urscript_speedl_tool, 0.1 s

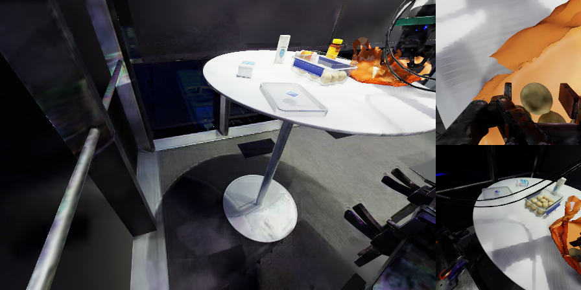R 698 194 693, -12 94 -32, -68 16 71, 57. Camera 226, 3 64 77, 100 -4 0

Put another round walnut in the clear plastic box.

speedl(in_tool([0.004, -0.001, 0.000, 0.00, 0.00, 0.00]), a=5)
rq_move(91)
